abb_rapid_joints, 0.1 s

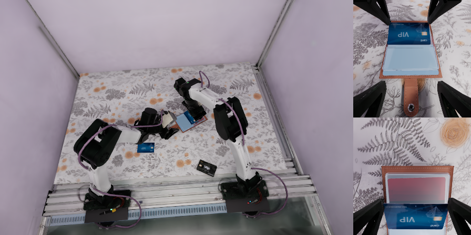R joints 29 131 107 -67 14 91, 402 -130 39, 10 -22 -97, -89 -46 1, 84. L joints -34 111 47 26 25 18, 338 -8 32, 35 -75 -56, -90 -43 2, 70. Camera -119 -12 912, 50 -1 -87, -7 -100 -2
T_ROB_R: MoveAbsJ [29.4,130.7,107.4,-67.5,14.0,91.1], vmax, fine, tool0;
T_ROB_R: g_MoveTo 84.1;
T_ROB_L: MoveAbsJ [-34.0,111.3,47.4,25.6,25.2,18.1], vmax, fine, tool0;
T_ROB_L: g_MoveTo 70.3;

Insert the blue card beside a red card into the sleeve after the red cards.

T_ROB_R: MoveAbsJ [29.3,130.8,105.4,-65.8,14.0,91.1], vmax, fine, tool0;
T_ROB_R: g_MoveTo 69.7;
T_ROB_L: g_MoveTo 69.9;
